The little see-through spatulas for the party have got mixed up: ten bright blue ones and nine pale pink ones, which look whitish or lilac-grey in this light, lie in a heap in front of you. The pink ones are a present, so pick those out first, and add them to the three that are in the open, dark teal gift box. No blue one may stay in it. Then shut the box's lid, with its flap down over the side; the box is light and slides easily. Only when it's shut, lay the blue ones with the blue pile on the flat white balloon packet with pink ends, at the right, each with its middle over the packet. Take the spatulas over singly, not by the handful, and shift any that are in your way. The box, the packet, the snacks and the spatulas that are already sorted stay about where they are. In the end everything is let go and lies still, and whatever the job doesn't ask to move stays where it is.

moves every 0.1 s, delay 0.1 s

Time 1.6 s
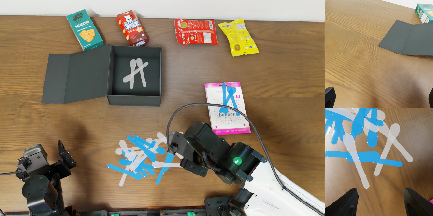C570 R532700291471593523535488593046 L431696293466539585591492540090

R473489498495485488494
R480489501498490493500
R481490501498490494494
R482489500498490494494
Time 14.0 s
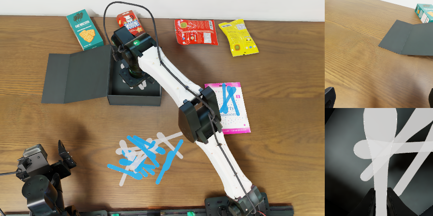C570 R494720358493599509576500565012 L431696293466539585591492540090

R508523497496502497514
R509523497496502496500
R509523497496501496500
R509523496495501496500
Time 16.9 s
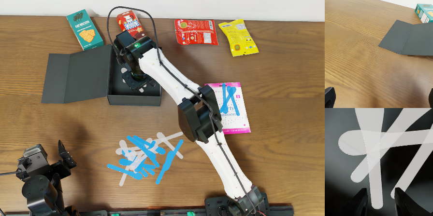C570 R496722357495600507579500561028 L431696293466539585591492540090

R500428490507514508500
R504449479502516504500
R505474467495517500500
R506486461492518497500
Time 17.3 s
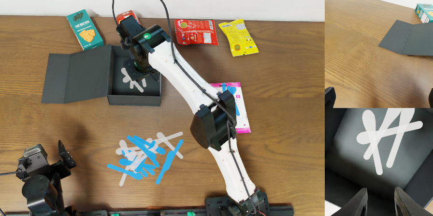C570 R498702355490598515587501549028 L431696293466539585591492540090

R502490456492517497500
R501489456493517497500
R503488456493517497500
R503488457493517498500
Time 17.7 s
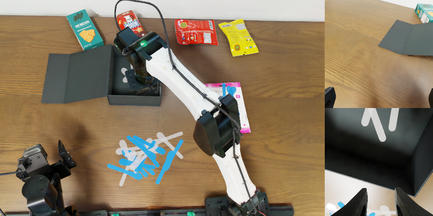C570 R502701341499600504594500533028 L431696293466539585591492540090

R503492457496517499500
R502494456498517501500
R501495455500517502500
R501496456501517503500
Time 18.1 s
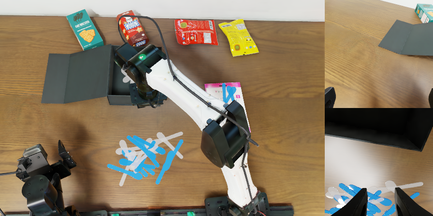C570 R506702328504600498598496517028 L431696293466539585591492540090

R502498456501517503500
R502500456500517503500
R503501456500517503500
R502501456500517503500
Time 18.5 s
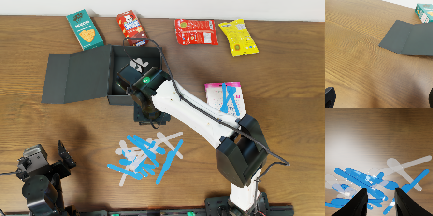C570 R509703314504600499600496501028 L431696293466539585591492540090

R502501456500518503496
R502502456500518503500
R503503456500518503500
R503504456500518503500
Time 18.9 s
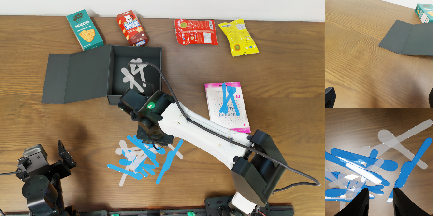C570 R512705300504600499599496485025 L431696293466539585591492540090

R503504456500519503500
R503504457500519503500
R500502470499515502500
R500504474499513502500
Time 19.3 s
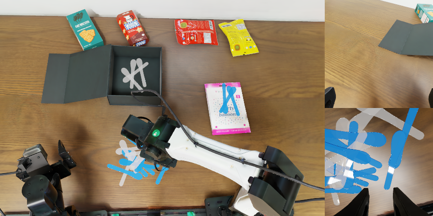C570 R515708287504600500595496469025 L431696293466539585591492540090

R500508476499512502500
R501508474499510502500
R500509481499507502500
R500509487499504502500
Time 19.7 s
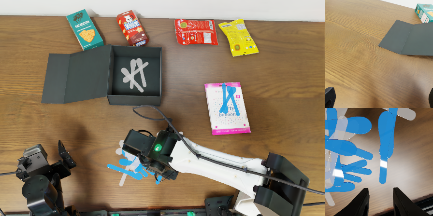C570 R516711281504600500591497459025 L431696293466539585591492540090

R501510491499502502500
R500508492
R500506492
R499505493
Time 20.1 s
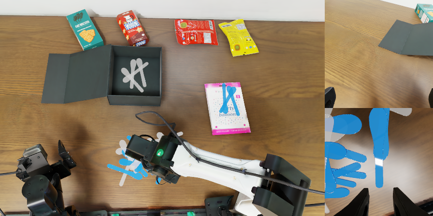C570 R518715279504600500589497455025 L431696293466539585591492540090

R499505493
R499505493
R498503493
R497500494
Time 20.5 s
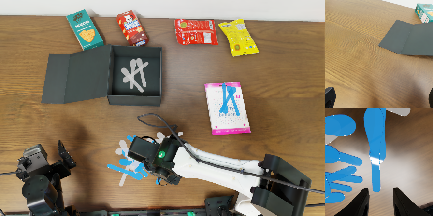C570 R519717279504600500589497455025 L431696293466539585591492540090

R495498495
R495498495
R495498495
R495498495
R496498495
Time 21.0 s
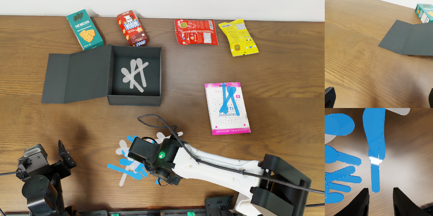C570 R519717279503600500589497455025 L431696293466539585591492540090

R497499497
R499499498
hold
hold
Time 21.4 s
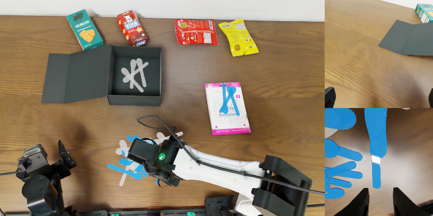C570 R518717278502600499590498456025 L431696293466539585591492540090

hold
hold
R500514500
R499528500
R502533499
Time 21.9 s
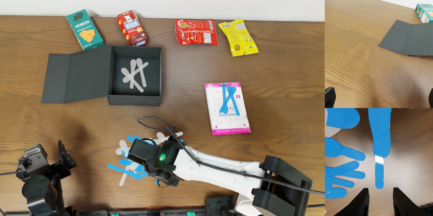C570 R517718278499600500590501456025 L431696293466539585591492540090

R506535498498500495500
R507527498498500496500
R506521498499500496500
R505513499499500497500
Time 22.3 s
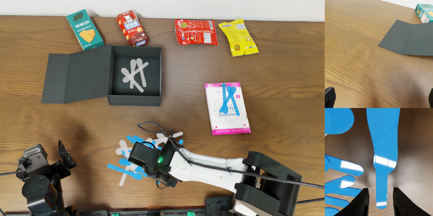C570 R517727278499600500590501456025 L431696293466539585591492540090

R504510499499500497500
R504507499499500497500
R504507499499500497500
R504507499499500497500
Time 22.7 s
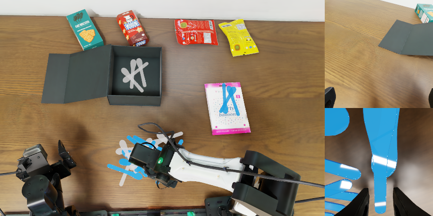C570 R517728278499600500590501456025 L431696293466539585591492540090

R504507499499500497500
R503506500499500497476
R503506500499500498476
R503505500499500498491
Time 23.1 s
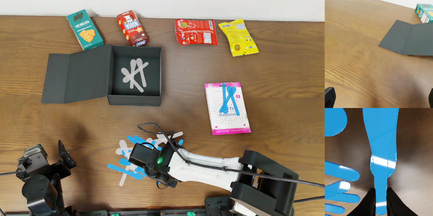C570 R517729278500600500590500456011 L431696293466539585591492540090

R503505500499500498490
R502494500499500498490
R500482501
R498467502
R487453507502500504490
R482445509503500507491
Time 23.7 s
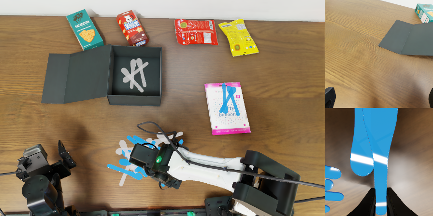C570 R521725276507600497590492456011 L431696293466539585591492540090

R483444508503500507491
R486461507503500506491
R487477506503500506491
R491487505502500504490
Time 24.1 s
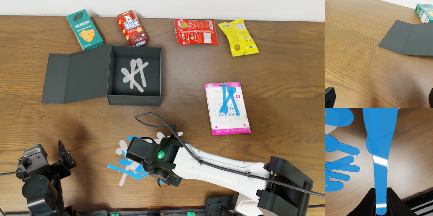C570 R519712277505600498590495456011 L431696293466539585591492540090

R492489504502500504491
R492489504502500504491
R492489504502500504491
R493490504502500503491
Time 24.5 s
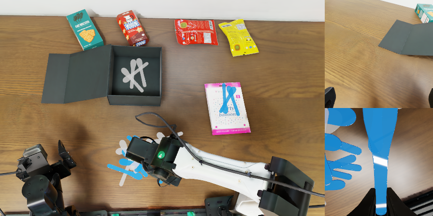C570 R518711277504600498590496456011 L431696293466539585591492540090

R495492503
R498496502
hold
hold
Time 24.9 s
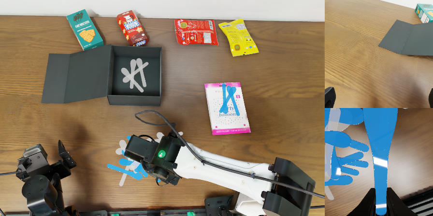C570 R517709278501600499590498456011 L431696293466539585591492540090

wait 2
R513503507500495500491
R526506513500490500490
R539510517500485499490
R547516516499482497490
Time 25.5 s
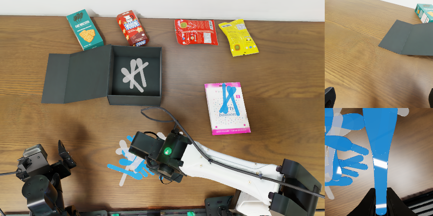C570 R520708280499600500591500459011 L431696293466539585591492540090

R547518515499479497490
R547518515499478497490
R546518514499477497490
R546518514499476497490
